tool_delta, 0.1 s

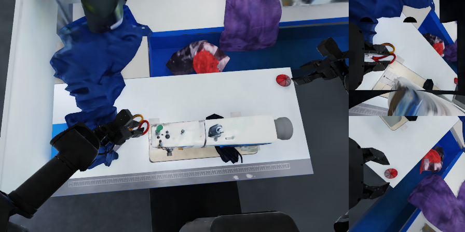R 574 845 379, -26 94 22, 65 0 76, 69. L -152 897 141, 38 88 29, 62 -1 -79, 21. Camera 948, 1 98 21, 100 -1 0

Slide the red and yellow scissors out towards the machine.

R500500500500500500501 L500500500500500500503
